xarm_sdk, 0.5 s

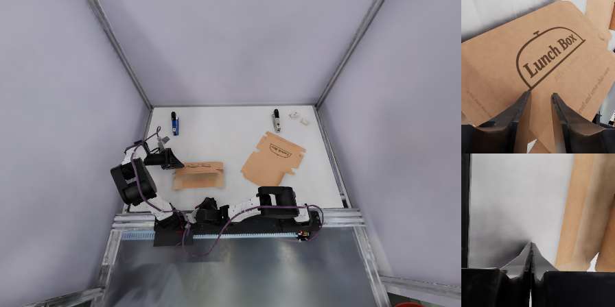R 111 159 14, 57 56 -60, 66 13 74, 0. L 271 285 101, 30 -78 -54, -17 -61 78, 21. Camera -140 39 951, 49 -1 -87, -3 -100 0
right.set_servo_cartesian([110.8, 158.6, 14.1, 129.0, -17.3, 120.9])
right.set_gripper_position(0)
left.set_servo_cartesian([271.0, 285.1, 100.5, 125.0, -18.3, 8.7])
left.set_gripper_position(198)

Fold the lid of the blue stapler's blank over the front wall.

right.set_servo_cartesian([116.8, 127.1, 62.8, 137.3, -26.1, 114.9])
left.set_servo_cartesian([241.2, 298.9, 23.3, 126.8, -13.7, 6.9])
left.set_gripper_position(0)
